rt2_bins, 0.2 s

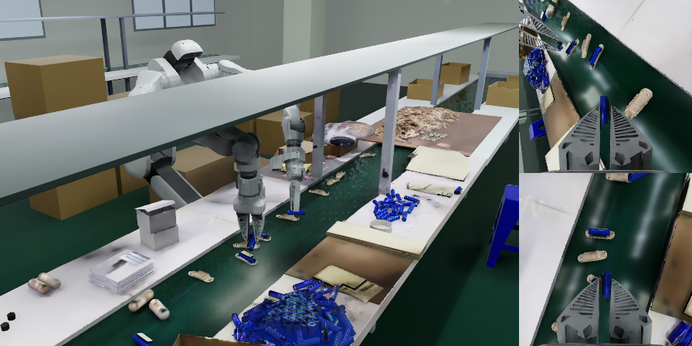R 546 -303 75, -3 12 -99, 95 31 1, 24. L 535 3 68, 31 -45 -84, -63 57 -53, 21. Camera 1361 -1474 828, -52 78 -34, 83 56 0

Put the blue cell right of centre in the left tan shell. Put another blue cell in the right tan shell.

0 118 136 127 123 146 69 233 117 135 127 143 127 98 237
